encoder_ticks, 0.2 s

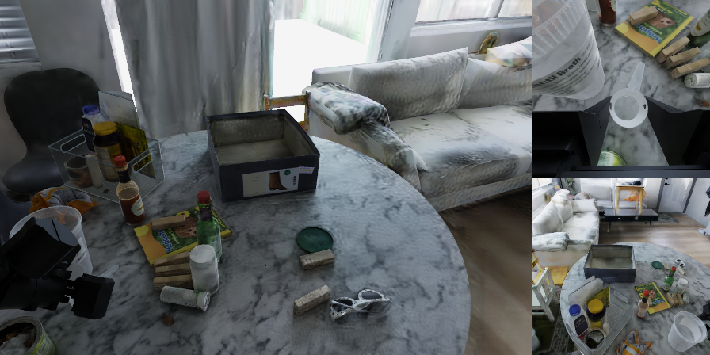R joints -16 92 42 -10 -22 -34, 351 -36 50, 55 24 -80, 40 -92 1, 43. Camera 225 -527 568, 67 47 -57, 58 -81 1
1861,3098,2526,1936,1793,1659,43

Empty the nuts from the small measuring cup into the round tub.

1860,3107,2521,1947,1793,1664,36
